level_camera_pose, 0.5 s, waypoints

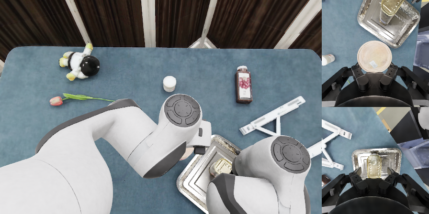R 230 725 75, -1 100 1, -66 0 -75, 85. L 42 711 160, -1 100 3, -10 3 -99, 74. Camera 843, 1 93 38, 100 -1 0
R558681269499600501434500425085 L510678290499600503490503401074

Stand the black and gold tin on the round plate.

R557691269500600500434500425085 L510678290500600503490503401034
